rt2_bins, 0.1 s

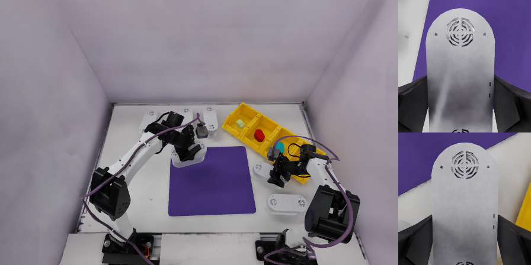R 302 -293 80, 26 65 -72, 92 -38 -1, 70. L 360 72 165, 19 -59 -78, -94 -34 3, 70. Camera -83 6 989, 55 3 -84, 4 -100 -1

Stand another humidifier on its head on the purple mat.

0 128 128 128 128 128 128 175 125 121 121 128 128 120 177
